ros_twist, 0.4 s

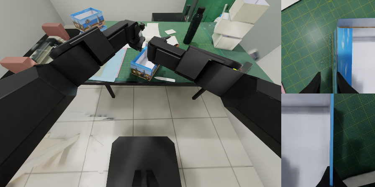R 683 -85 65, 26 -14 -95, -48 -88 0, 2. L 784 36 106, 36 -22 -91, -48 -87 2, 22. Base. Camera 216 26 475, 51 0 -86, 0 -100 0

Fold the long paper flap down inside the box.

right_twist: {linear: {x: 0.000, y: 0.000, z: 0.000}, angular: {x: 0.00, y: 0.00, z: 0.00}}
right_gripper: {position: 0.000}
left_twist: {linear: {x: 0.010, y: -0.001, z: 0.062}, angular: {x: -0.03, y: -0.03, z: 0.01}}
left_gripper: {position: 0.022}
cmd_vel: {linear: {x: 0.000, y: 0.000}, angular: {z: 0.000}}
